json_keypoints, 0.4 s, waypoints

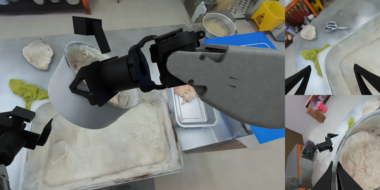R 453 36 399, 8 86 -51, 67 -43 -61, 8. L 451 239 190, 79 -3 -62, -34 -85 -39, 89. Camera 321 -70 663, 37 -11 -92, -8 -99 8
{"right": {"points": [443.7, -67.2, 460.7, 443.7, 41.4, 407.9, 462.1, 29.7, 390.9]}, "left": {"points": [356.6, 243.3, 264.1, 432.1, 192.8, 168.5, 469.7, 285.8, 211.4]}}

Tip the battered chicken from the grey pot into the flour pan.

{"right": {"points": [393.4, -83.4, 429.9, 391.7, 32.1, 395.8, 403.3, 26.0, 380.7]}, "left": {"points": [356.6, 243.0, 264.0, 432.1, 192.6, 168.5, 469.7, 285.4, 211.3]}}
